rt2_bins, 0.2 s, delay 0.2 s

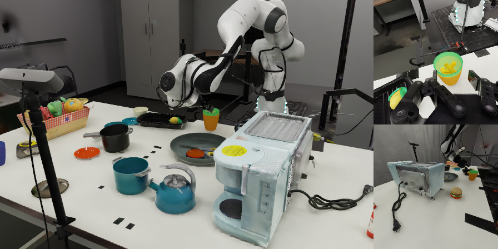R 383 -219 126, -85 7 -52, 20 96 -20, 64. Camera 1616 296 555, -84 -41 -36, -44 90 0

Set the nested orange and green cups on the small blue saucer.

0 112 129 118 129 129 128 0
